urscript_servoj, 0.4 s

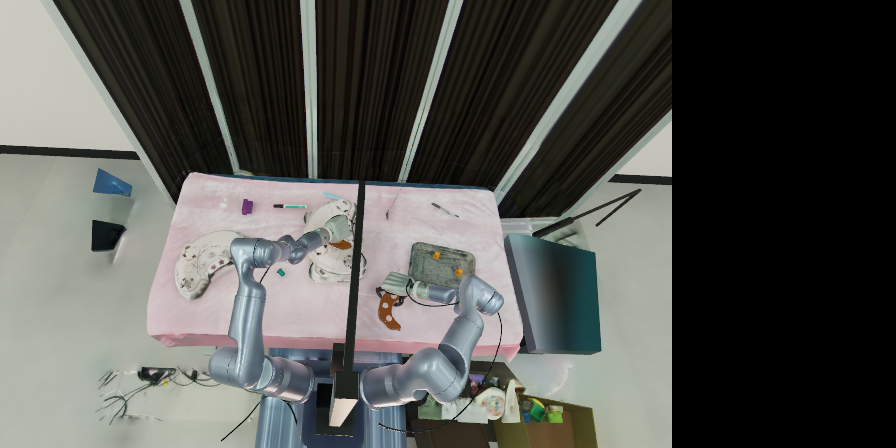R joints 54 -81 -18 -62 -113 54 28, 337 -185 30, -46 25 -85, 48 88 0, 47, tips -23 88 126, -37 130 140, -40 79 98, -50 82 79, -68 78 74. L joints -101 -79 15 -76 41 25 36, 523 40 168, 24 32 -92, 49 -85 -17, 97, tips -8 65 137, 4 153 140, 15 78 86, 28 81 72, 46 79 68. Camera -146 24 1382, 51 0 -86, 4 -100 3
servoj([0.9474, -1.4157, -0.3138, -1.0881, -1.9761, 0.9457, 0.4893]) # right
rq_move(140) # right
set_thumb([-0.023, 0.088, 0.126]) # right
set_index([-0.037, 0.130, 0.140]) # right
set_middle([-0.040, 0.079, 0.098]) # right
set_ring([-0.050, 0.082, 0.079]) # right
set_little([-0.068, 0.078, 0.074]) # right
servoj([-1.7603, -1.3821, 0.2654, -1.3346, 0.7161, 0.4316, 0.6226]) # left
rq_move(16) # left
set_thumb([-0.008, 0.065, 0.137]) # left
set_index([0.004, 0.153, 0.140]) # left
set_middle([0.015, 0.078, 0.086]) # left
set_ring([0.028, 0.081, 0.072]) # left
set_little([0.046, 0.079, 0.068]) # left

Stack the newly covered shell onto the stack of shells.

servoj([0.7852, -1.3093, -0.1638, -1.4062, -1.6599, 0.7700, 0.1586]) # right
rq_move(177) # right
set_thumb([-0.023, 0.088, 0.127]) # right
set_index([-0.037, 0.131, 0.140]) # right
servoj([-1.6550, -1.3388, 0.3269, -1.5353, 0.5131, 0.7117, 0.7147]) # left
rq_move(22) # left
